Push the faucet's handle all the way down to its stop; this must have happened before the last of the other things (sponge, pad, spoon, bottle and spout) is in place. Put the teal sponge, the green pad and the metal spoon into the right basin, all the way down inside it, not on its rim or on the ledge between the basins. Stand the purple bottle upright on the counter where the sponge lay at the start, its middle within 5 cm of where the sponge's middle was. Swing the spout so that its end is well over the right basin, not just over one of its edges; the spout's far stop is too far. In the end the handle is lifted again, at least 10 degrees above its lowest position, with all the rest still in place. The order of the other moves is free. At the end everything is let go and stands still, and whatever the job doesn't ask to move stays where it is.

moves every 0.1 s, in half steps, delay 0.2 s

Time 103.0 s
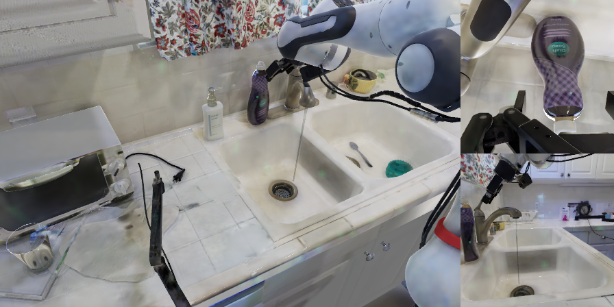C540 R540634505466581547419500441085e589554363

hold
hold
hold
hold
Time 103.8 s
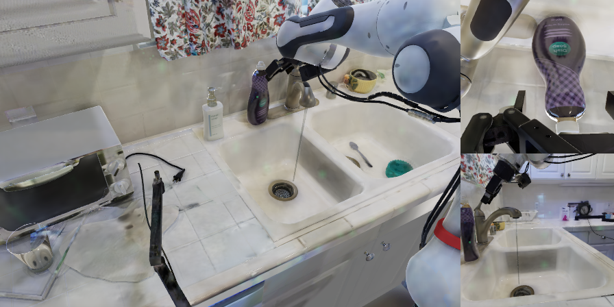C540 R540634505466582546419499441085e588556365

R461530531
R452538540
R449540548
R453536554
R461526556
R465518556
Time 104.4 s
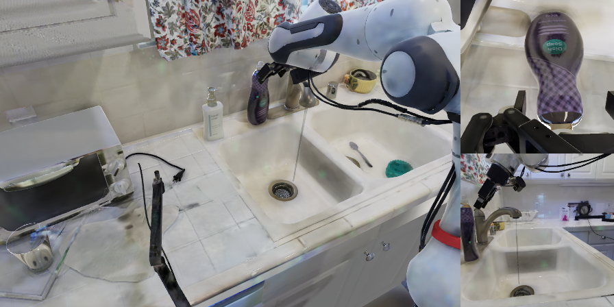C540 R533640509466583545419499441085e586560369

R469512553
R469510553
R477506541
R486502529
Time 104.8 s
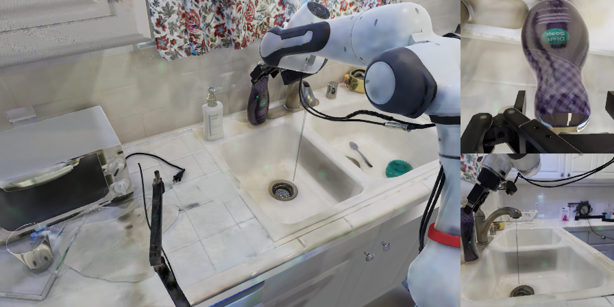C540 R528643515466583545419499441085e583566374

R493500519
R498498512
R499496508502498501460
R500498506502498501460
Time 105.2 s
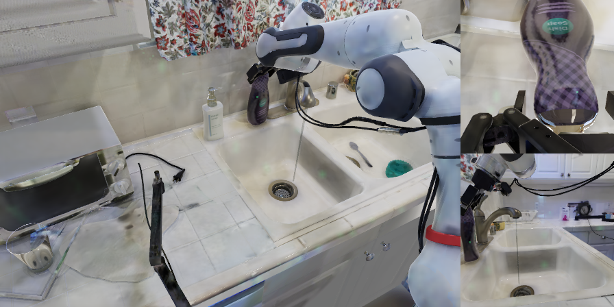C540 R526643518466582546419499441085e582570377

R501498504500498500460
R501500503500498500460
R501502503500498500460
R499504502500500500460
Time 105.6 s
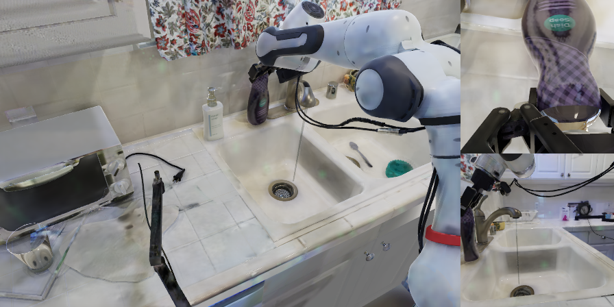C540 R526643519466582546419500441054e582570377

R500504500500500500460
R500504500500500500460
hold
hold
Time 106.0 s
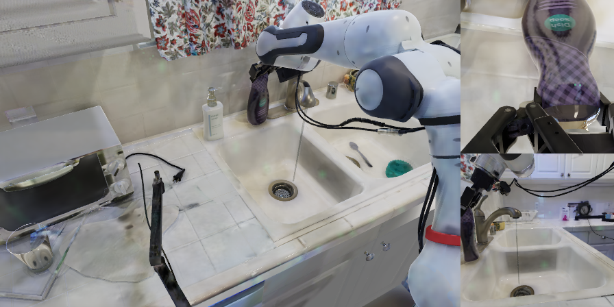C540 R526643519466582546419499441054e582570377

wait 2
R503488497
R504474495
R516458478
R529444459
R529444459
R526444463
R518444468
R509444475
R504444478
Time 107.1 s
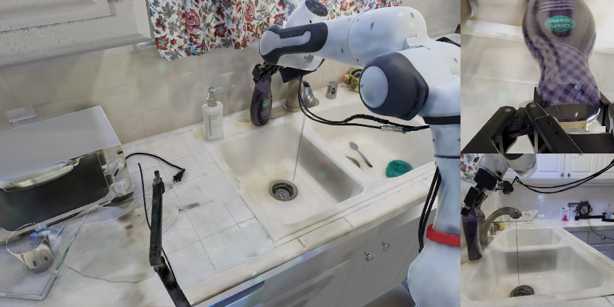C540 R530643517467583544419500441054e583568376

R502444482505500504490
R502444484505500504490
R500450487505500504490
R498462493505500504490
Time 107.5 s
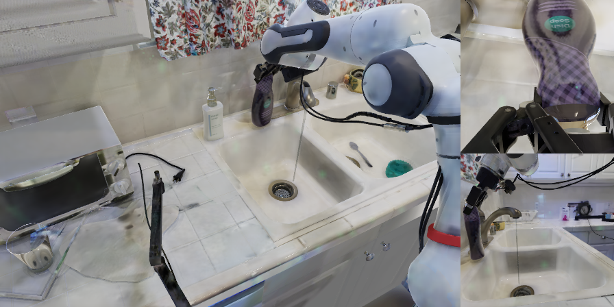C540 R530639515467583545419500441054e584565373

R496478499
R497494503
R497504508
R499508510
